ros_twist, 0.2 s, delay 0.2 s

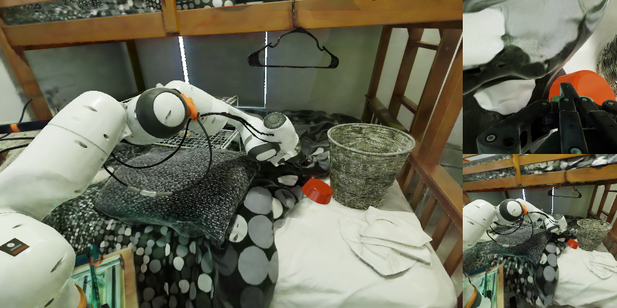R 817 277 137, 57 21 -80, 59 -78 21, 2. Camera 241 -357 669, 33 81 -48, 91 -41 -6

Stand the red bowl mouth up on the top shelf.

twist: {linear: {x: 0.057, y: 0.021, z: -0.093}, angular: {x: 0.00, y: 0.00, z: 0.00}}
gripper: {position: 0.002}
